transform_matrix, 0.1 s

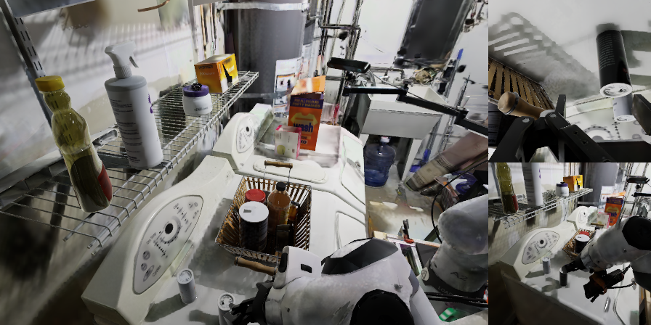R 491 260 123, 51 -39 -77, 58 81 -3, 65. Camera 412 538 650, 24 -80 -54, -96 -29 0
matrix: -0.636 0.583 0.506 0.491 0.437 0.812 -0.387 0.260 -0.636 -0.025 -0.771 0.123; gripper: 0.065

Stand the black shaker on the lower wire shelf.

matrix: -0.635 0.562 0.530 0.492 0.432 0.827 -0.360 0.286 -0.640 0.001 -0.768 0.127; gripper: 0.066
